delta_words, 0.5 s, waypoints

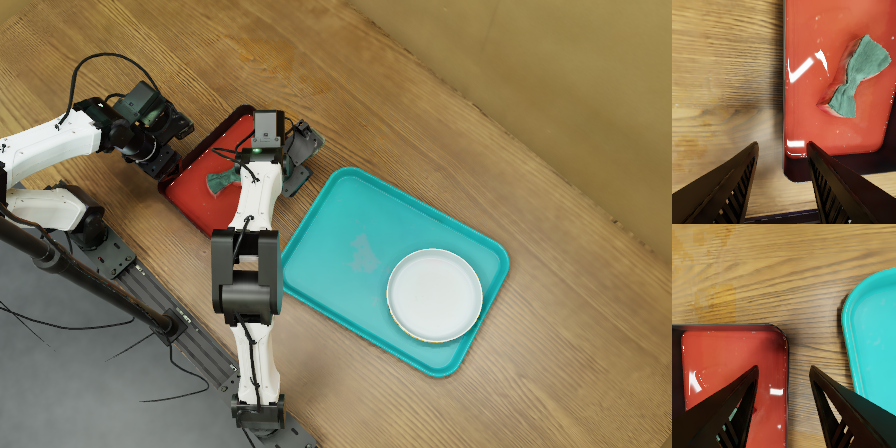R -100 1249 522, 13 93 36, 73 15 -66, 50. L -344 1238 527, 24 97 7, 74 -13 -66, 50. Camera 1301, 0 95 31, 100 0 0

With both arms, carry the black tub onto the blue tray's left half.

R right 4 down 14 tipnear 1 close 1 L left 4 down 21 near 8 tipnear 1 ccw 1 tipleft 1 open 1
